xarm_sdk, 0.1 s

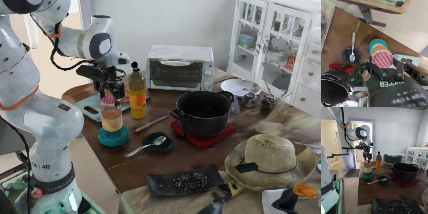R 348 164 179, 0 0 -100, -16 99 0, 75. Camera -273 -697 763, 63 59 -50, 68 -73 0
arm.set_servo_cartesian([347.9, 163.5, 178.6, 179.9, 0.3, -170.6])
arm.set_gripper_position(723)

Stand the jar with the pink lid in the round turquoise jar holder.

arm.set_servo_cartesian([347.9, 163.4, 178.6, 179.9, 0.3, -170.5])
arm.set_gripper_position(340)
